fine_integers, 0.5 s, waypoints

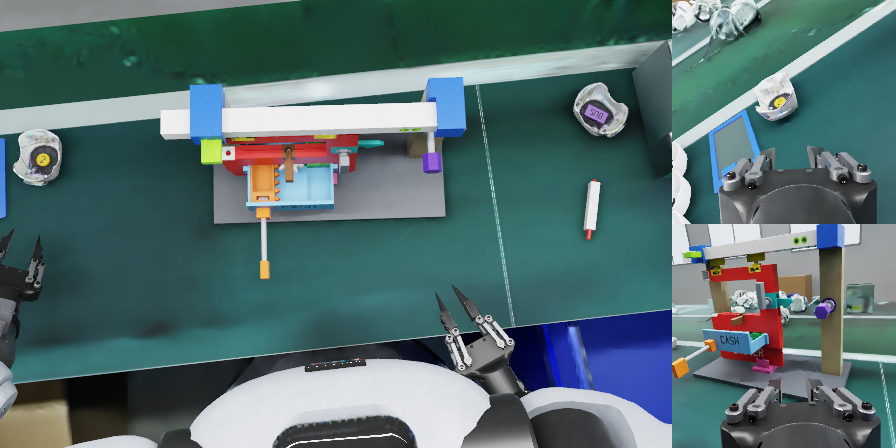R 189 -174 138, 91 35 -23, 35 -94 -6, 26. L 358 463 56, 78 -3 -62, -33 -87 -37, 37. Camera 120 -3 1273, 17 -2 -99, -11 -99 0
18925,-17350,13756,-22511,-3520,-17599,2621,35806,46349,5640,-25704,7027,-12489,3729

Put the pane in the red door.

18916,-17377,13739,-22520,-3527,-17602,2692,38505,54946,5206,-28838,1061,-12119,3708
